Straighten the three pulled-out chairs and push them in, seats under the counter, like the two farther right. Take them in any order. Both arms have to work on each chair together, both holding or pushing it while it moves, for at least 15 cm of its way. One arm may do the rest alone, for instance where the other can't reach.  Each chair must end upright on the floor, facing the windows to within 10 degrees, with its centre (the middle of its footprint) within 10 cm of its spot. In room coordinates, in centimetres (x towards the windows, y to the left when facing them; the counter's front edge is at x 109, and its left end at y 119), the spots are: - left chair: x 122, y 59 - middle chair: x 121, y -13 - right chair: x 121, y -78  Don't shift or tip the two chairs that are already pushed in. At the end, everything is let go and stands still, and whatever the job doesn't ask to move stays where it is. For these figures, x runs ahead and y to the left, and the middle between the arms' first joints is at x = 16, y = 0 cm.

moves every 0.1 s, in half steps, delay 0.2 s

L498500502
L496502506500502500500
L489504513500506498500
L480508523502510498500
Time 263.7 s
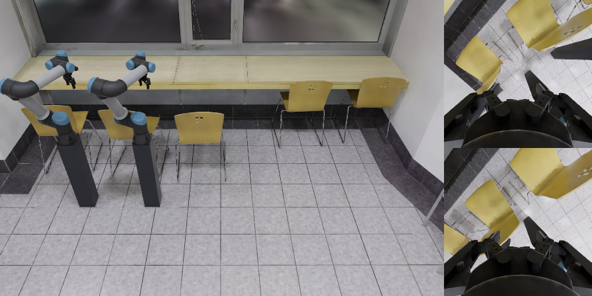C540 R337887899499600496574499433085 L186886900499600499575500434085

L470512534502514496500
L459514543502518496500
L448518553504520494500
L436522560504524494500
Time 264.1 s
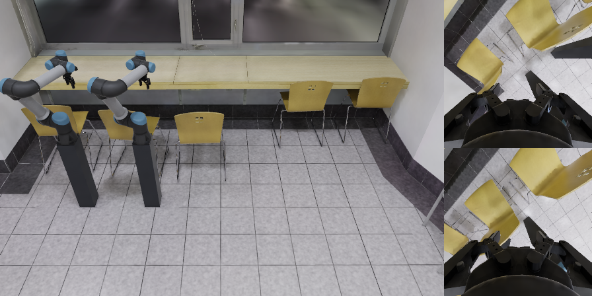C540 R337887899499600496574499433085 L184887903500600500572500431085

L421526565506528494500
L407530570508530495500
L393534571510534495500
L379540570512536495500
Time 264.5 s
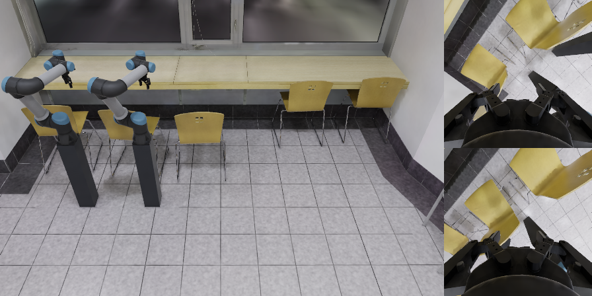C540 R337887899499600496574499433085 L177889910503600502565500424085

L363544569512538497500
L349548564514538499500
L336550557514540501500
L322554546516540501500
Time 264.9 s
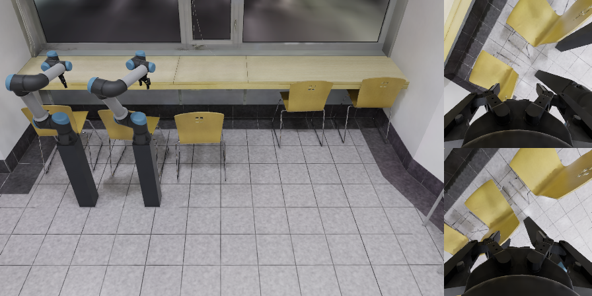C540 R337887899499600496574499433085 L163894918505600506553502415085

L313558535516542503500
L304560523518542505500
L301562510518540507500
L298564498517540509500
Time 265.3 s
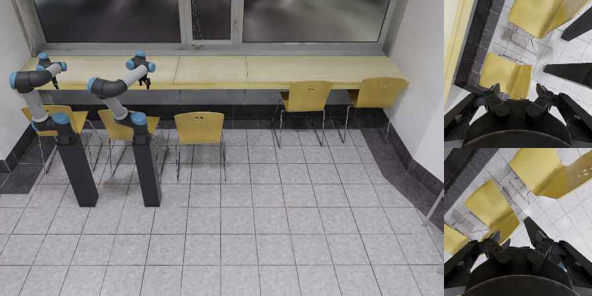C540 R337887899499600496574499433085 L139901925506599512536509407085

L299564484515538511500
L301564472515538513500
L308564461515536515500
L317562453513534515500
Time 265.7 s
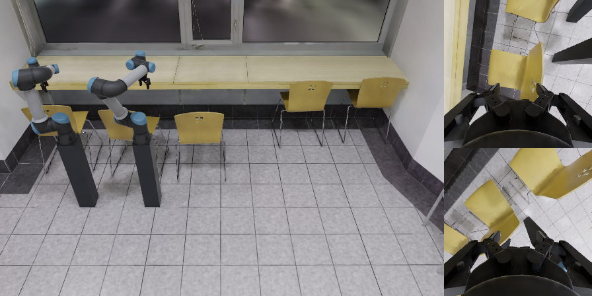C540 R337887899499600496574499433085 L115908925505598519520517404085

L329560446511532515500
L344556441509528515500
L362552440509526515500
L380546444507522513500
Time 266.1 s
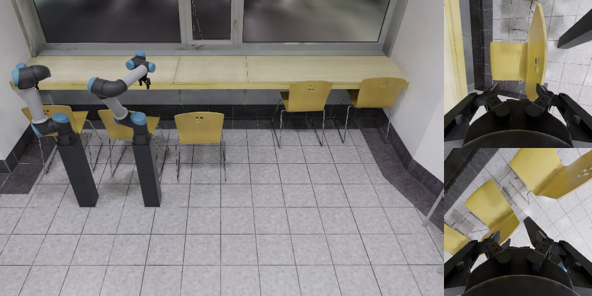C540 R337887899499600496574499433085 L096914920502597523506523403085

L399540449505518510500
L421532456505514508500
L442524468504510506500
L463516477502508504500
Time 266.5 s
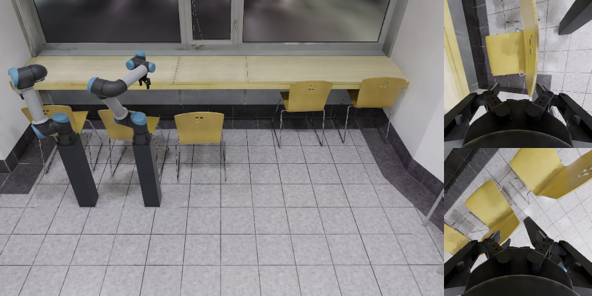C540 R337887899499600496574499433085 L081920914499596526496526404085

L479510487
L490506493
L496504496
L498504498
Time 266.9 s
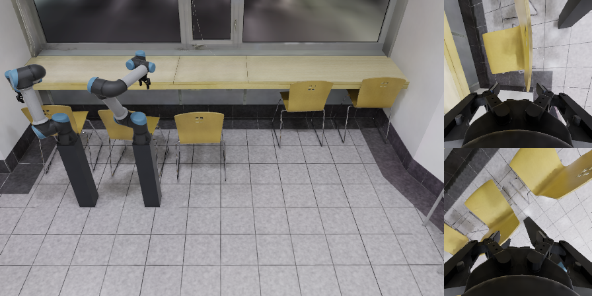C540 R337887899499600496574499433085 L075922911498596527491527404085

hold
hold
R497500508500496500500
R488498527504486500500
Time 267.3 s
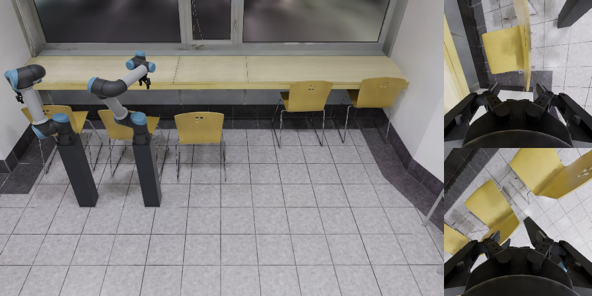C540 R337887899499600496574499433085 L075922911498596527491527404085

R472494560508468499500
R449492601514446499500
R416492643518424497500
R373494680524402496500
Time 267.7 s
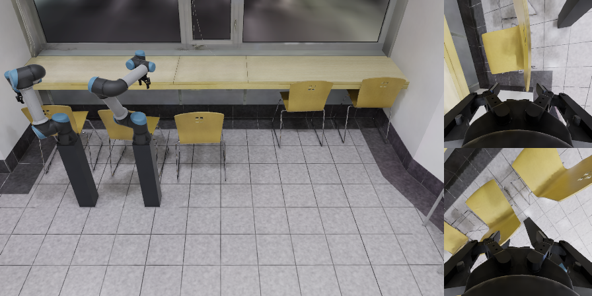C540 R335887902499600498578499437085 L075922910498596527491527404085

R323500706528384496500
R348502666524406498500
R300510673526394498500
R246522671530382496500
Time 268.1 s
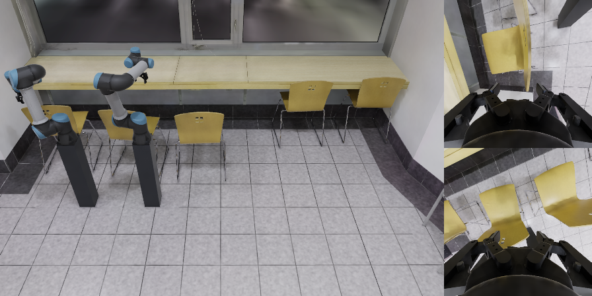C540 R323886922500600506595502470085 L075922910498596527491527404085

R284520634524404498500
R222534633530388498500
R285528591522418498500
R218542585528400498500
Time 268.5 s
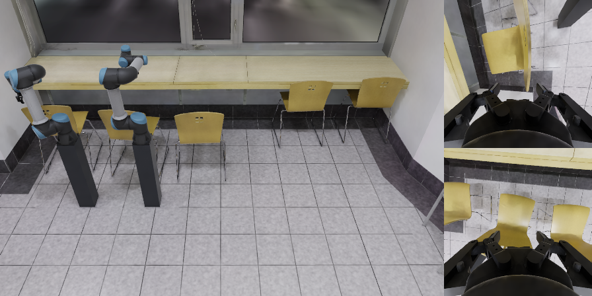C540 R297888942496599517599502514085 L075922910498596527491527404085

R278534557522424500500
R202550544528404500500
R268540526522426500500
R193558505528404500500
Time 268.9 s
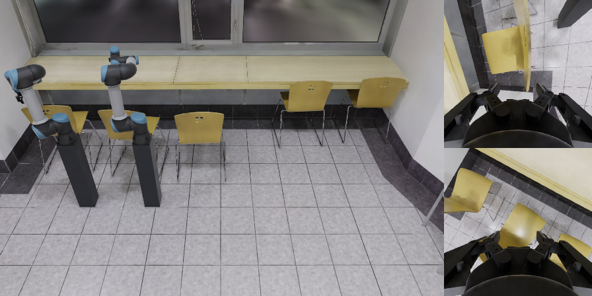C540 R268892952488596524586498550085 L075922910498596527491527404085

R260548495522426500500
R192566465528408500500
R262552464522430502500
R206570428528414502500
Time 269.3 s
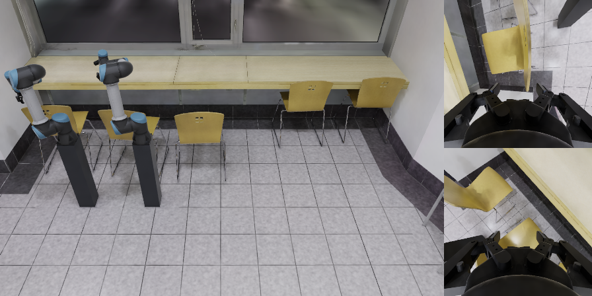C540 R232899954478593529560490579085 L075922910498596527491527404085

R276556436522434502500
R228572399526420504500
R295556418520440503500
R261570383524430504500
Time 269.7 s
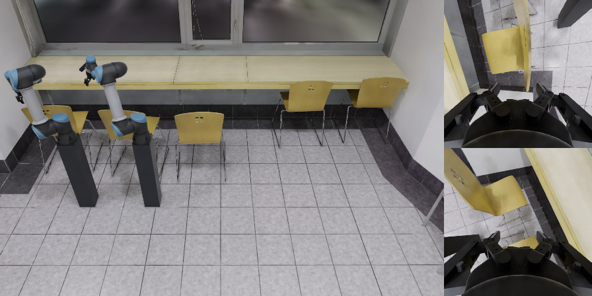C540 R204905948469590530536482592085 L075922911498596527491527404085

R322554408518448503500
R300564380522440504500
R299568364522438504500
R341556387518450503500
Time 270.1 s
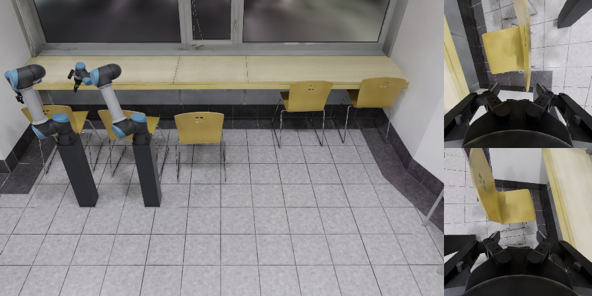C540 R175913935459587528508473596085 L075922911498596527491527404085

R355552388516454503500
R392542412512466503500
R426530439508476503500
R455520461506486502500
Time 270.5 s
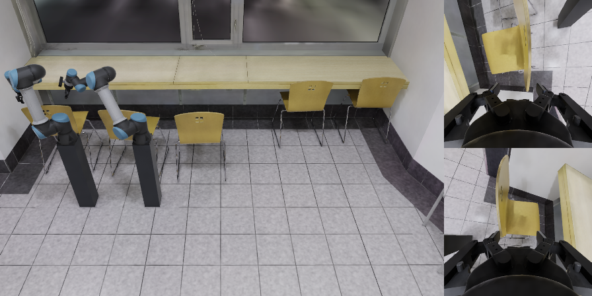C540 R157919923453585525490466594085 L075922911498596527491527404085

R475512478504492502500
R487506489
R492504493
R496506496
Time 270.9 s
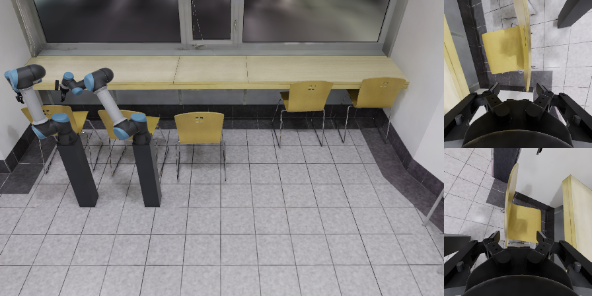C540 R151921917450583524484464592085 L075922911498596527491527404085

R498506498
R500504498
hold
hold
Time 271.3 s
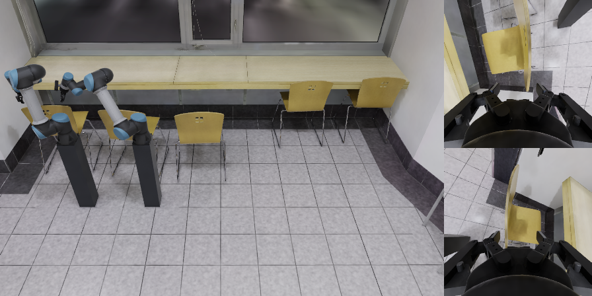C540 R150922916450583524483463591085 L075922911498596527491527404085

hold
R500514500 L500512500
R500524502 L500524500
R500536502 L500536500
R500542502 L500546500
R500546502 L498550500
R500548502 L498554502
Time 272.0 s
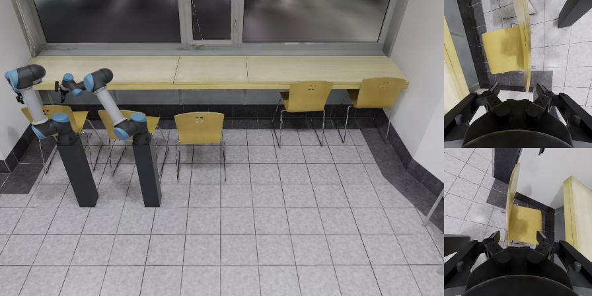C540 R150924916450583524483463591085 L075924911498596528491527404085

R500542502 L498548502
R500542502 L498548500
R500542502 L498548500
R498544502 L500552500
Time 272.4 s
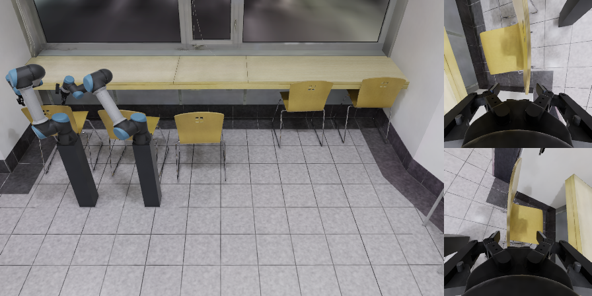C540 R150930916450583524483463591085 L075929911498596528491527404085

R498546502 L500554500
R498548502 L498556500
R500550502 L498556500
R500542502 L498548500
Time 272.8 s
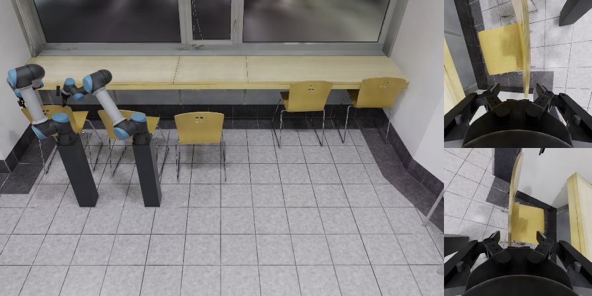C540 R149935917450583524483463591085 L075934911498596528491527404085

R499534510 L499540508
R499524520 L499532516
R498516524 L499522520
R498508528 L498516522
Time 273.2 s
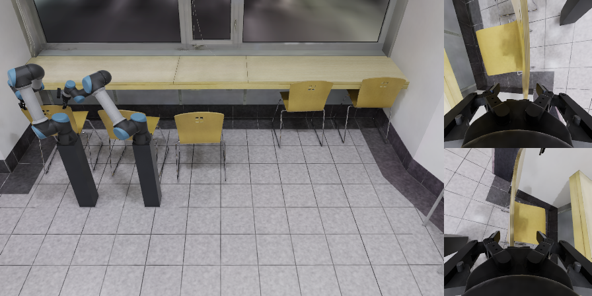C540 R149940917450583524483463591085 L074940911498596528491527404085

R498502528 L498510524
R498498528 L498506524
R498498526 L498504524
R498496526 L498504524
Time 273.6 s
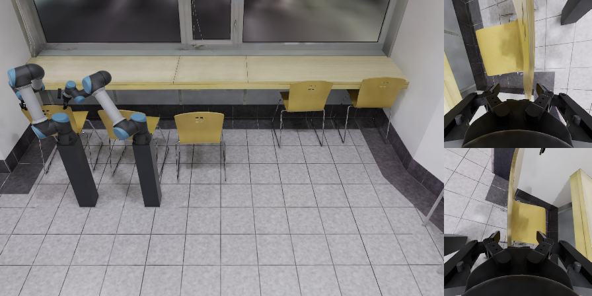C540 R149942919450583524483463591085 L074941914498596527491527404085

R500496524 L498504524
R500496524 L498504524
R500496528500502502500 L498504526
R500496530 L500504532
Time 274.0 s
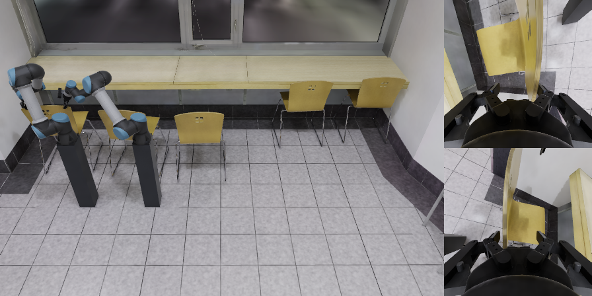C540 R149942922450583524483463591085 L074941916498596527491527404085

R502496536500502504500 L501504540502500500500
R501496542500502506500 L503502546
R503496546502502506500 L503502550504502502500
R503496548502502506500 L502500554
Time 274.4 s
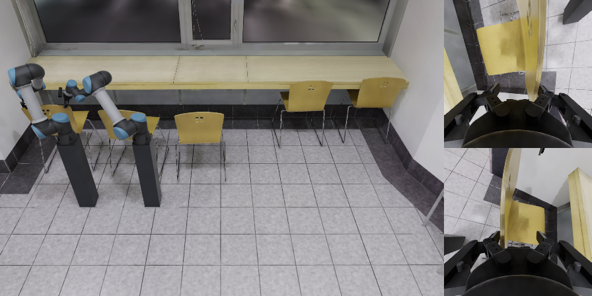C540 R149942925449583524483463592085 L074942920498596527491527404085

R503496550502502506500 L502500556
R502496552502502506500 L502500556
R502494552504502506500 L504500558
R502494552504504506500 L504500558502502502500
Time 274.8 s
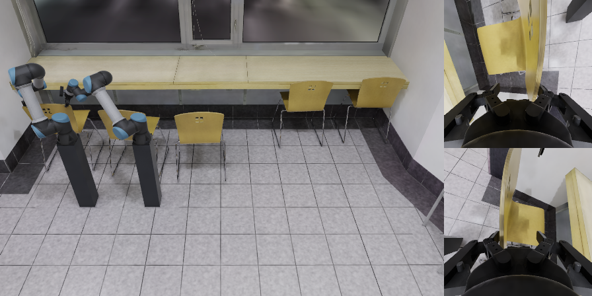C540 R150943929448582524485463592085 L074942924497596528490528404085

R503494542504502506500 L503500546
R503494542502504506500 L503502546
R503494544502502506500 L503502546
R503494546504504506500 L503502550504502500500
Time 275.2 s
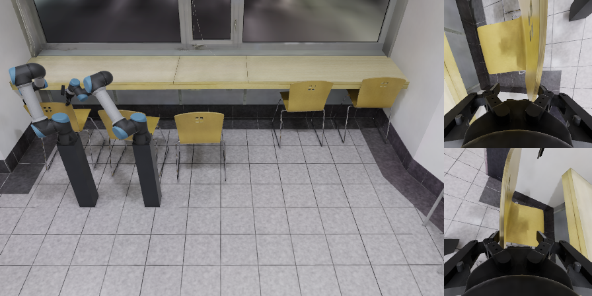C540 R150943934446580525486462591085 L075941930497596529489528405085

R503492550504504506500 L502502552
R502492552504504506500 L504502554
R504492552504504506500 L504500556504502502500
R504492552504504506500 L504500556
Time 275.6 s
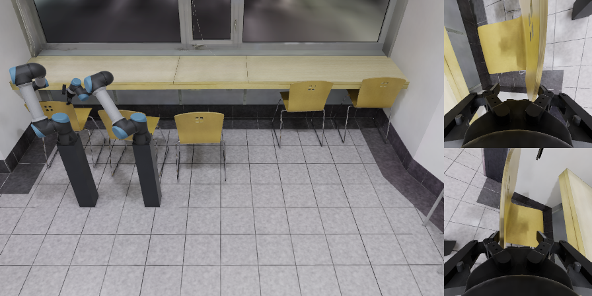C540 R150943939445579527488461591085 L075942936496596529489529405085

R504492552504504506500 L504500556
R503492542504502504500 L503500546
R503494544504502506500 L503500546
R503494544504502506500 L503502546502502500500
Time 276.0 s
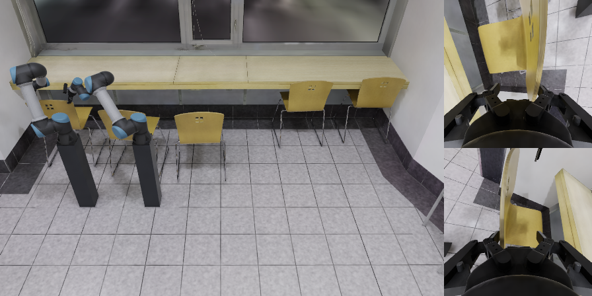C540 R151943945443577528490460591085 L075941942496595530488530405085

R505494548504504506500 L503502550
R505492550504504506500 L504502552
R504492552504504506500 L504502554502502500500
R504492554506504506500 L504502554
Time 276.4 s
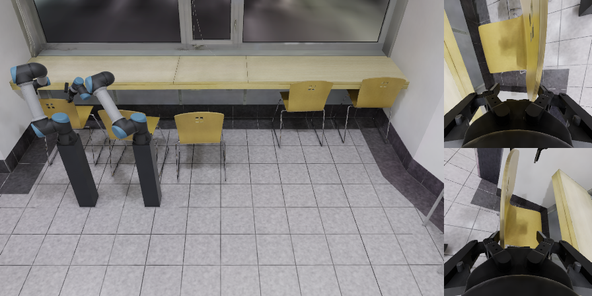C540 R151943948442576529491459591085 L075941946495595531487530405085

R504492554506504506500 L504502556502502502500
R506492555506504506500 L504502556
R505492544504504504500 L505502544
R505492544504504504500 L505502544
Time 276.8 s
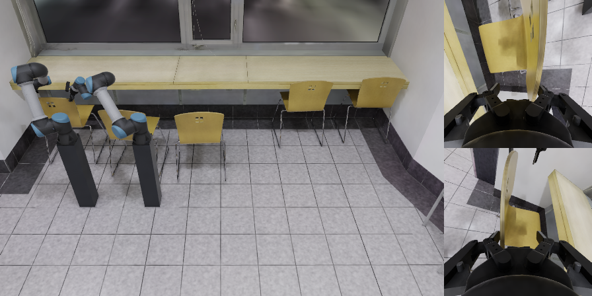C540 R151943954441574531494457590085 L076941952495595531487530406085

R505492544504504504500 L505502544502502500500
R507492549506504506500 L507502549
R507492551506504506500 L506502553
R508492553506504506500 L506502555504502500500
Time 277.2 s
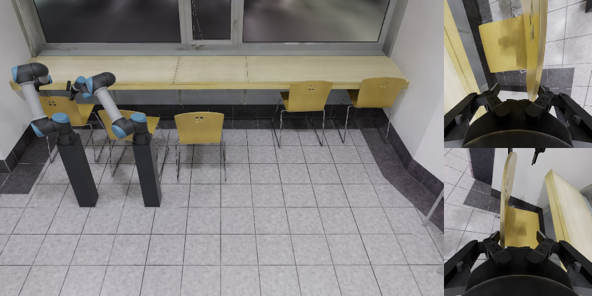C540 R152942958440573532495456590085 L076941957495595532486531406085

R508492555506506506500 L506502555
R508492555506506506500 L506504555
R508492555506506506500 L506502557502502502500
R507492545506504506500 L507502545
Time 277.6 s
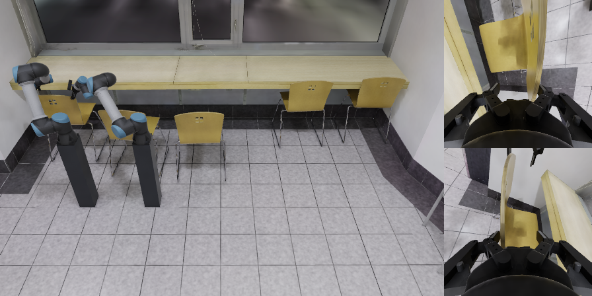C540 R152942964439571535498455589085 L076941962494594533485531406085

R507492545506504506500 L507502545
R507492545506504504500 L507504545
R507492549506504504500 L507504549502500500500
R508492553506506504500 L508504553
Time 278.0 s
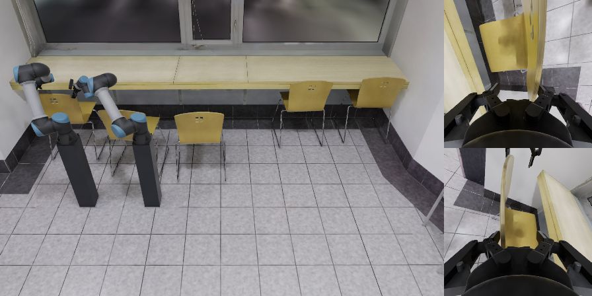C540 R153942969438569537500453588085 L077941968494594533485532406085

R508492555508506507500 L508502555
R510492555508506507500 L508502555504500500500
R510492555508506507500 L508502555
R510492555508506507500 L508504555
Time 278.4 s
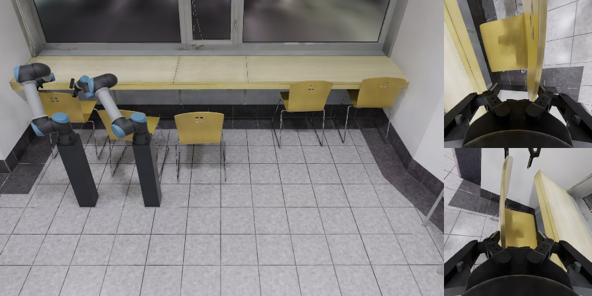C540 R154942974437567539502451587085 L077941973493594534485532407085

R509492545506506504500 L507504545
R509492547506506504500 L507504545502502502500
R511492547506506504500 L509504545
R511492551506506504500 L509502549
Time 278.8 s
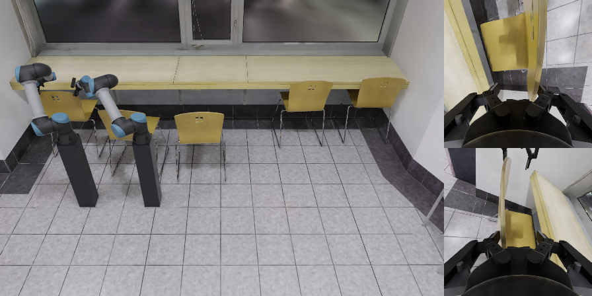C540 R154942979436565542505449586085 L078941979493594535485533407085

R512492553508506507500 L510502553
R512492555508506507500 L510502553502500502500
R512492557508506507500 L510504555
R514492557508506507500 L510504555
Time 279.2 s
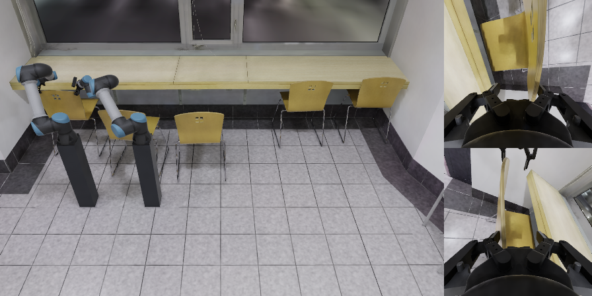C540 R155942984436562545508447584085 L079941984492593535484534407085

R514492557508506505500 L510504555
R511492545508506505500 L509504545
R511492545508506505500 L509504543502500500500
R511492547508506505500 L509504545
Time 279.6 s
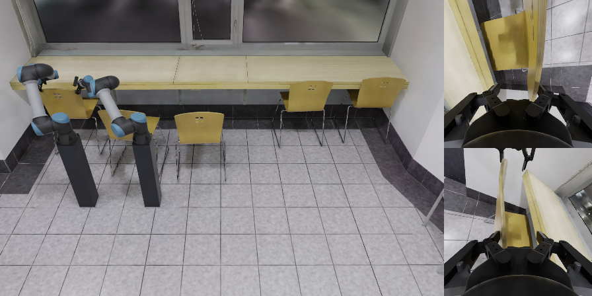C540 R156942989436560548510445583085 L079940990491593536484534407085

R513492549508506505500 L509504547
R514492553508508505500 L511504551504500500500
R514492555510508505500 L510504553
R516492557510508505500 L512504555
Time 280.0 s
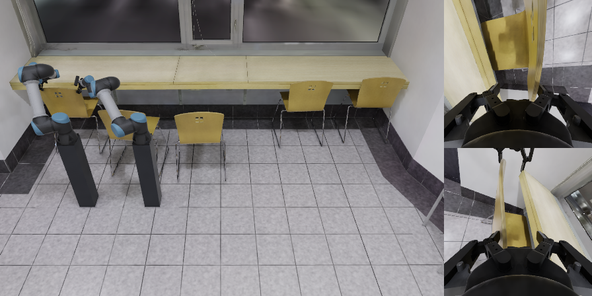C540 R157941994435558550513443581085 L080940994491593536484534408085

R516492557510508505500 L512504555
R516492557510508507500 L512504555502500502500
R513492545508506505500 L509504543
R513492545508506505500 L509504543
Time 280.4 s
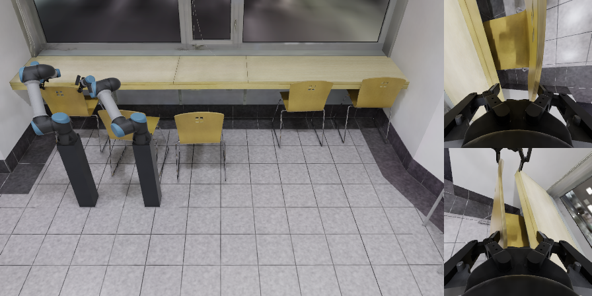C540 R159941999436554554516440579085 L081940999491592537484536408085

R513492545508506505500 L511504543
R515492549508508505500 L511504547
R516492553510508505500 L513504551502500500500
R516492555510508505500 L512504553
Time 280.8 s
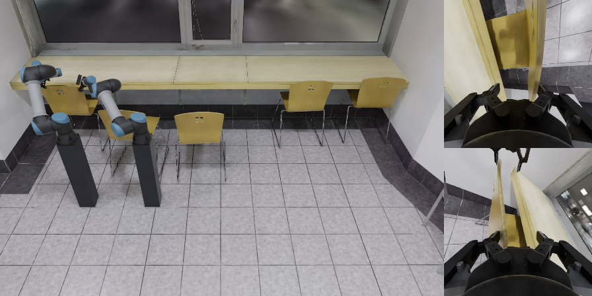C540 R160941999436552557518439577085 L082940999490592538483536408085

R516492555510508505500 L512504555
R516492555510510505500 L512504555502500500500
R516492555510510505500 L512504555
R515492545508508503500 L511504543
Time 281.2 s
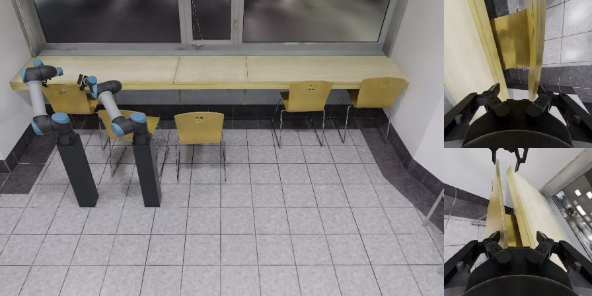C540 R161941999437548561522436574085 L083940999489592538483536408085

R515492545508508503500 L511504543502500502500
R515492545510508503500 L511506543
R515492549510508503500 L513506547
R516492553510508503500 L513506549502500502500
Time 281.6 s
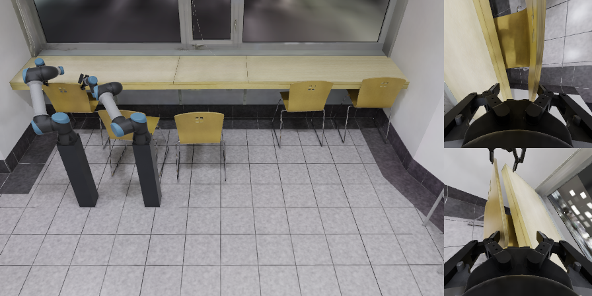C540 R162941999438546564525434571085 L083940999489592539483537408085

R516492553512508503500 L513506551
R518492555512510503500 L512506553504500500500
R518492555512510503500 L512506553
R518492555512510503500 L512506553
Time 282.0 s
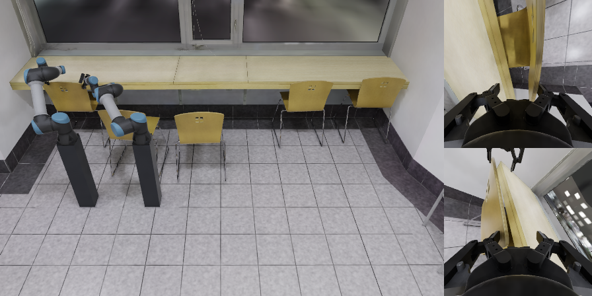C540 R163940999439543567527432568085 L084940999488591539483537409085

R515494543508508503500 L511506543
R513474515506506500500 L509484515
R511452489 L507464486
R529432462495502492500 L527442460496500498500
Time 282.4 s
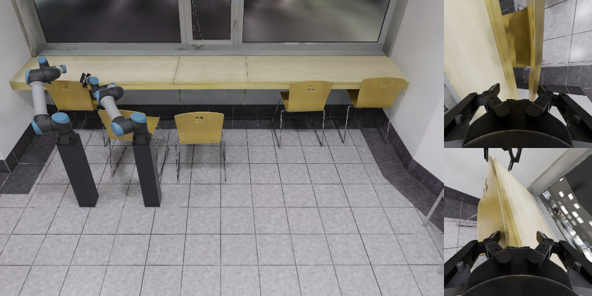C540 R164940999441539571530429564085 L085940999488591540483538409085

R546412441487500483500 L546422439490500493500
R563398428480498475500 L563412426487502491500
R576392419476498470500 L574406417485502487500
R584390414472498468500 L580404413483502487500
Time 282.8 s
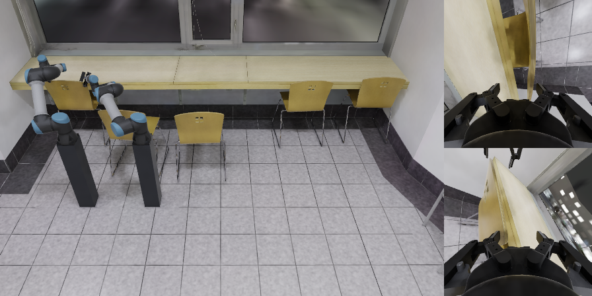C540 R167935999443542570528430565085 L088934999489591539483537409085

R588390412472498466500 L584404412481502485500
R590390410470498466500 L584404410481502485500
R590390410470498464500 L586404410481504485500
R571412433478498472500 L565426430487502487500
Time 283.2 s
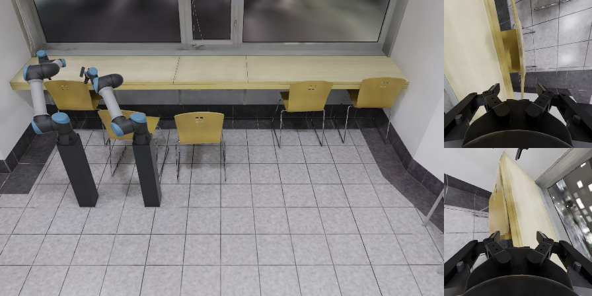C540 R176924999449557564518435573085 L097923999494594533484531406085

R549436453485500481500 L545450453491502491500
R530456474493500489500 L526472474494502496500
R517472489 L513486487
R510478497 L506494494
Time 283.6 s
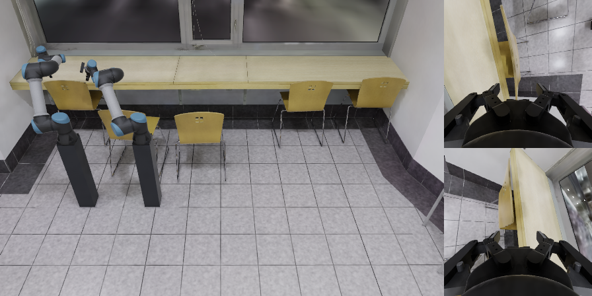C540 R184915999456570557510441580085 L105913999499596527485526405085

R508482501 L504496496
R506484502
R504490502
R502494502
